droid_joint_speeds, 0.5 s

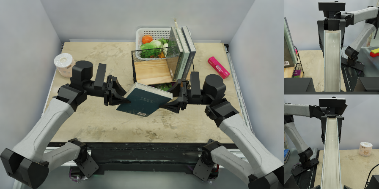R joints -32 52 44 -3 -61 -9, 173 -64 288, 6 99 -9, 100 -6 0, 45. L joints 23 60 58 -27 68 27, 178 72 294, -5 -98 -18, -100 5 1, 19. Camera -158 14 939, 49 0 -87, 1 -100 1

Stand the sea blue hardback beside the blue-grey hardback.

[0.01, -0.01, 0.00, -0.01, 0.01, 0.00, 1.00, 0.00, 0.00, 0.00, 0.01, -0.01, 0.00, 1.00]
